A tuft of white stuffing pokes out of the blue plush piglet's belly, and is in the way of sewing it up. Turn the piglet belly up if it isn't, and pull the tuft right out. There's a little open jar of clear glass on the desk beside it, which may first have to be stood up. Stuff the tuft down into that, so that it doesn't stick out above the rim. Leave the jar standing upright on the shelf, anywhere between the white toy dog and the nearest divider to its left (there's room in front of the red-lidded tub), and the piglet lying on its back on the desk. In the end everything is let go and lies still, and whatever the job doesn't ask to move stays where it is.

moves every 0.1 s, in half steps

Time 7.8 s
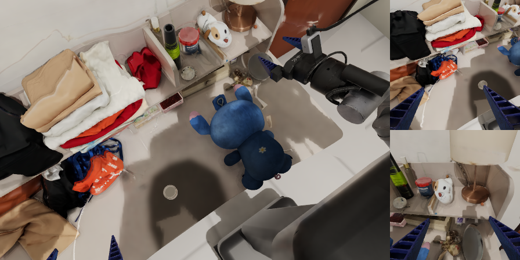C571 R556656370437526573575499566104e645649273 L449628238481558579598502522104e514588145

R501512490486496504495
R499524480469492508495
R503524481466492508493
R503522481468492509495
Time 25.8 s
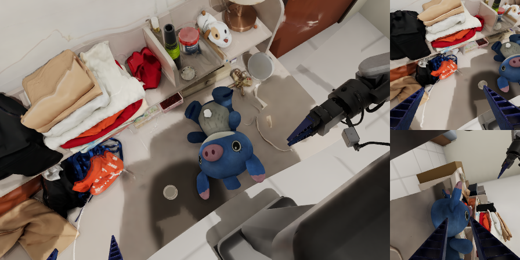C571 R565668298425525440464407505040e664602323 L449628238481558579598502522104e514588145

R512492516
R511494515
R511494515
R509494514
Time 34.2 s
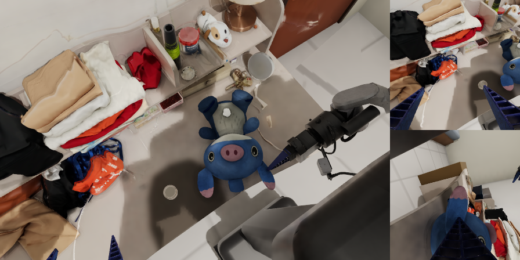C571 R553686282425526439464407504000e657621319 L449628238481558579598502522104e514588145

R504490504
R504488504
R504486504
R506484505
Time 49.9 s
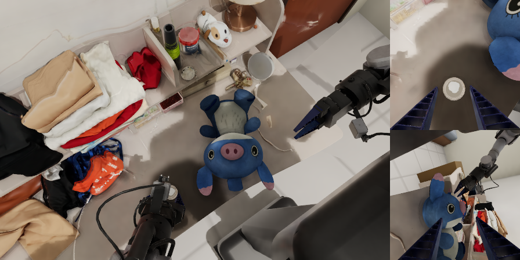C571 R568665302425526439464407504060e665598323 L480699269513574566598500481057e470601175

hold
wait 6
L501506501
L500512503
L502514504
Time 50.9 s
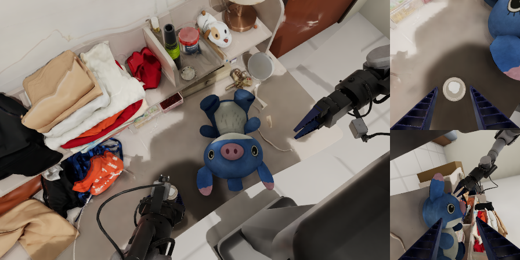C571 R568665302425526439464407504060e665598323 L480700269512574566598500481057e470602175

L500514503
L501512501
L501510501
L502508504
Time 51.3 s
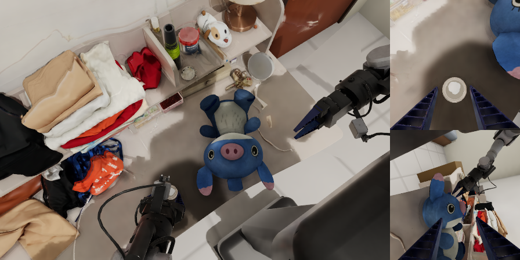C571 R568665302425526439464407504060e665598323 L480703269512574566598500481057e470604176

L502508504
L501508501
L501508501
L501508501
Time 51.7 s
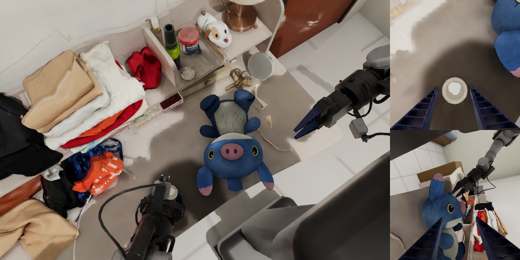C571 R568665302425526439464407504060e665598323 L480704270512574566598501481057e470605176

L501508501
L503508500
L501506501
L501506501
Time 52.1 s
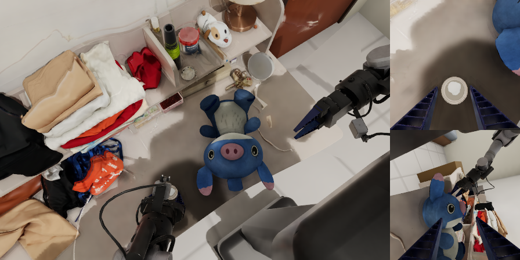C571 R568665302425526439464407504060e665598323 L480706269512574566598500481057e470606176

L501506501
L503508503
L501508501
L501504501500500500460
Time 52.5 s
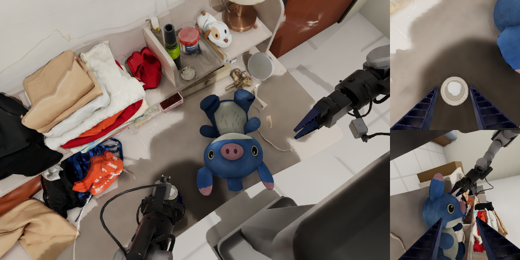C571 R568665302425526439464407504060e665598323 L480707270512574566598501481050e471607177

L501502501500500500460
L501500501500500500460
L503500500500500500460
L503500500500500500460
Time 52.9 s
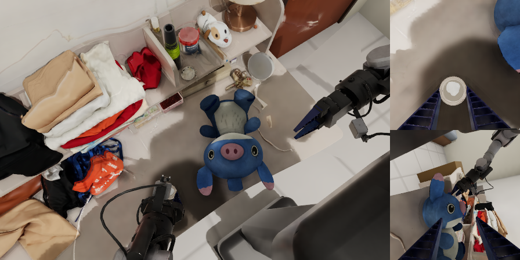C571 R568665302425526439464407504060e665598323 L480707270512574566598501481042e471607177

L503500500499500499460
hold
hold
hold
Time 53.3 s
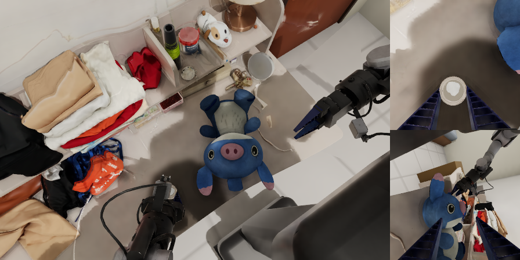C571 R568665302425526439464407504060e665598323 L480707270513575565598500481042e471607177

hold
L504468514500498500490
L507438525
L515424559504496501490
L522434578503492500490
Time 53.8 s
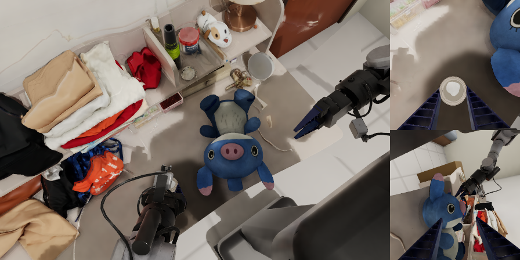C571 R568665302425526439464407504060e665598323 L482697276510576565599500484042e471608176

L530432590504490498490
L526430592504492501490
L526432592504494501490
L526432592504492501490
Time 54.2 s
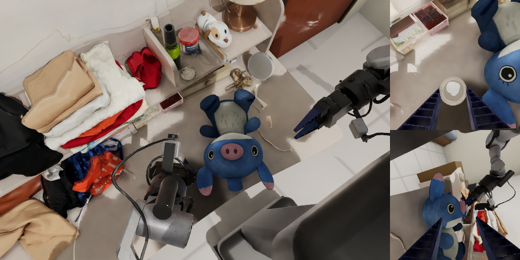C571 R568665302425526439464407504060e665598323 L487684294506575566600500492042e472620186

L528434589503492500490
L531434589503494500490
L527434590503494500490
L527434588503492500490
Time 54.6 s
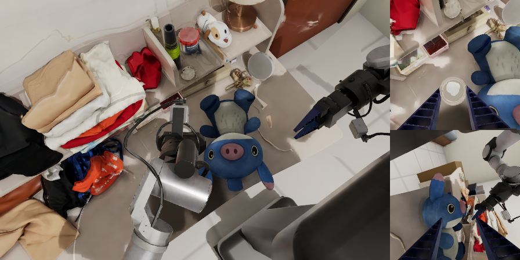C571 R568665302425526439464407504060e665598323 L493672311502575566600499498042e471628206

L525436586501492501490
L527436588501492501490
L525438589501492501490
L528440589503492500490
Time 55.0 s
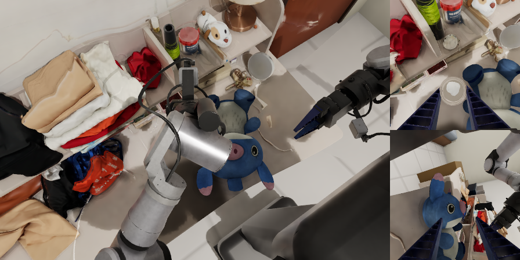C571 R568665302425526439464407504060e665598323 L498659329497574567600500505042e472628229

L521462564
L511482539
L506496527499496501490
L509492529
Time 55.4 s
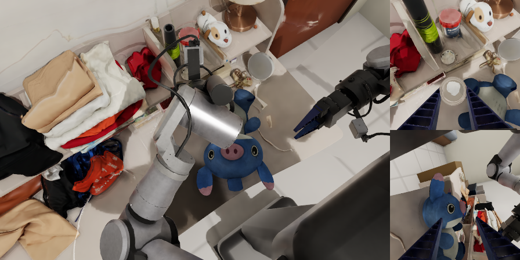C571 R568665302425526439464407504060e665598323 L501655337495574567600500507042e475627240

L512492529
L507492528500498500490
L507494522
L509498524500498500490
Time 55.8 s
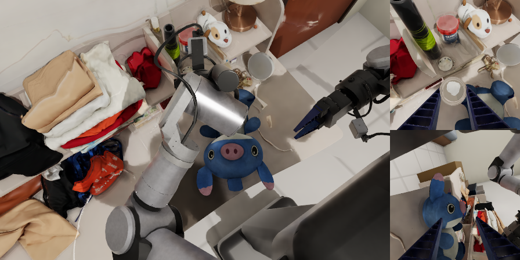C571 R568665302425526439464407504060e665598323 L502654342494574567600500509042e477626245

L507504528
L509506529499498499490
L509504529500496500490
L510502531
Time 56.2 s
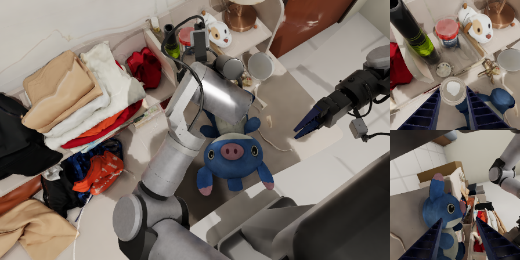C571 R568665302425526439464407504060e665598323 L504655348493574567599500511042e480625250

L512504529
L507502522
L507506522500498500490
L509508526
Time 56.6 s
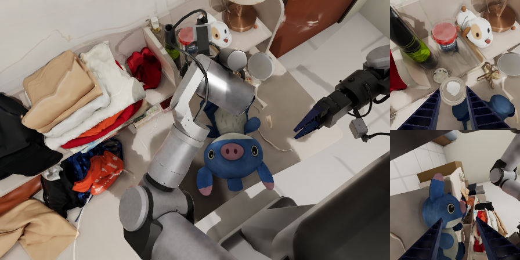C571 R568665302425526439464407504060e665598323 L505656352492574567599500512042e483625253

L510510528
L509512526500498500490
L509512526
L510512528501498499490
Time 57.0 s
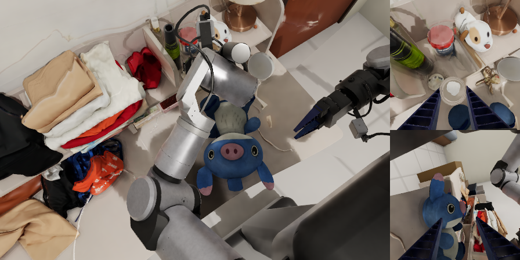C571 R568665302425526439464407504060e665598323 L507659358491574567599500513042e486624257

L507510528
L507510525
L504512525500498500490
L503516527
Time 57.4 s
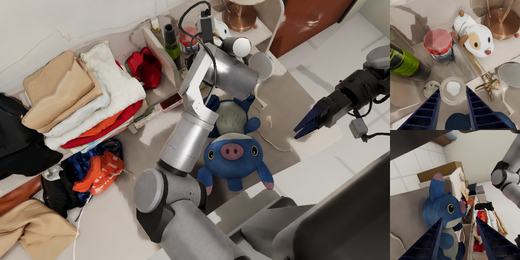C571 R568665302425526439464407504060e665598323 L507662363490574567599499515042e489624260

L504516525
L503514524
L501514523
L501512520e504484514
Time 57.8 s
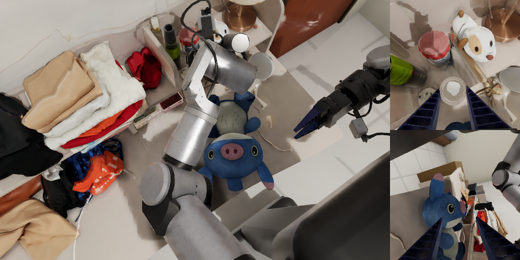C571 R568665302425526439464407504060e665598323 L508665367491574567599499515042e491623262

L503510518e501482514
L498506514
L499510510
L503512508
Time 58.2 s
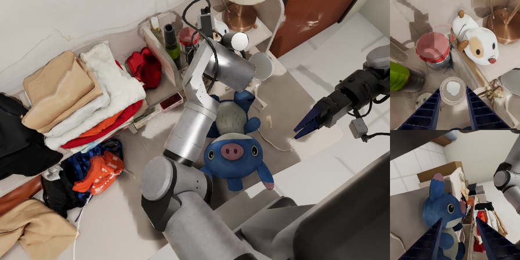C571 R568665302425526439464407504060e665598323 L508667369490574567599499515042e492621264

L502510510
L501510508
L501508508e499488507
L502508507e496486507
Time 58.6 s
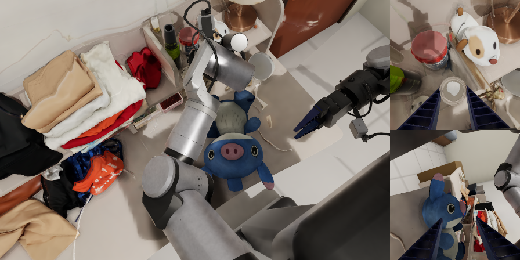C571 R568665302425526439464407504060e665598323 L508669371491574567599499515042e492621264

L496506507
L498506506
L500504506
L505504507
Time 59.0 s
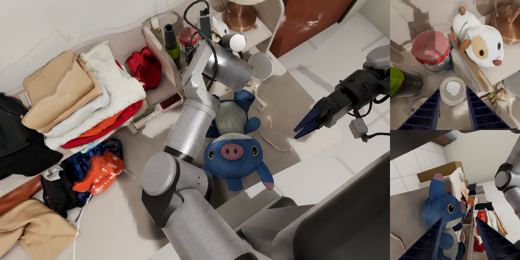C571 R568665302425526439464407504060e665598323 L507670372490574567599500515042e492620265

L503504505
L503504505
L502504507e498486506
L502504507e496484507
